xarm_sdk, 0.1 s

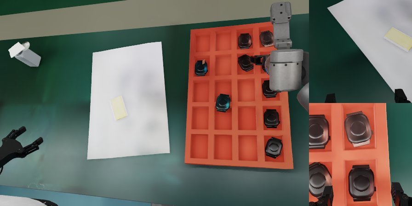R 527 -267 110, 53 2 -85, 3 -100 0, 71. L 257 431 191, 74 -31 -59, -39 -92 0, 72. Camera 153 -188 870, 28 31 -91, 10 -95 -29
right.set_servo_cartesian([526.8, -266.6, 109.6, 180.0, -32.0, 1.8])
right.set_gripper_position(838)
left.set_servo_cartesian([256.9, 431.4, 190.7, 180.0, -53.7, -22.8])
left.set_gripper_position(850)

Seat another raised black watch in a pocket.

right.set_servo_cartesian([524.1, -239.0, 113.3, 182.2, -31.8, 0.5])
right.set_gripper_position(850)
